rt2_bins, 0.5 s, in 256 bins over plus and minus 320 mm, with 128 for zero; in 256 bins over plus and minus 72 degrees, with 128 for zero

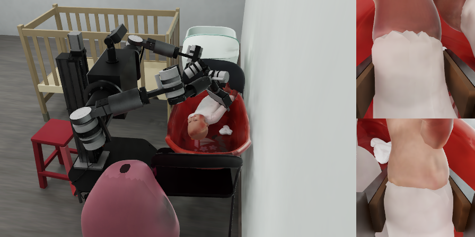R 609 65 308, 39 35 -85, 66 -75 -1, 32. L 581 253 292, 41 35 -84, 46 -88 -14, 41. Camera 497 -1497 1291, -9 82 -56, 99 10 0

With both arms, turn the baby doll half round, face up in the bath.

0 126 123 133 125 131 116 255 136 123 133 128 127 115 255
